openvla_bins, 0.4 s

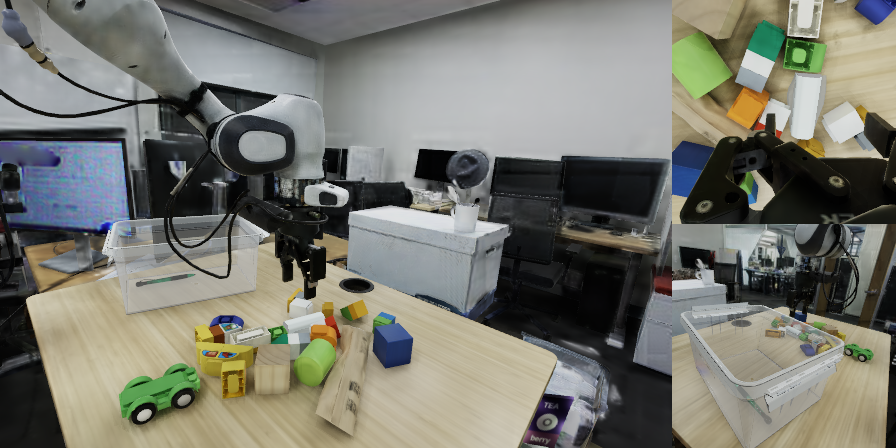R -73 124 628, -4 96 26, -60 -23 77, 80. Camera 371, 5 -97 -24

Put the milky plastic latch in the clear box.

128 128 128 127 128 128 232
